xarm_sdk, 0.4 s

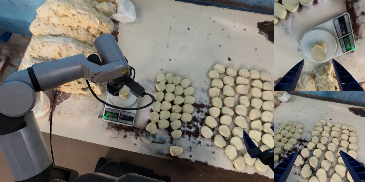R 341 -408 212, 76 32 -57, 39 -92 0, 102. L 413 141 137, -1 -4 -100, -95 33 0, 69. Camera 191 19 892, 28 7 -96, 24 -97 0
right.set_servo_cartesian([341.2, -408.3, 212.2, 179.7, -55.3, 23.0])
right.set_gripper_position(850)
left.set_servo_cartesian([413.2, 140.5, 137.4, 179.8, -2.2, -109.0])
left.set_gripper_position(570)

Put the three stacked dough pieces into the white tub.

left.set_servo_cartesian([413.6, 141.4, 143.5, 180.2, -0.2, -100.0])
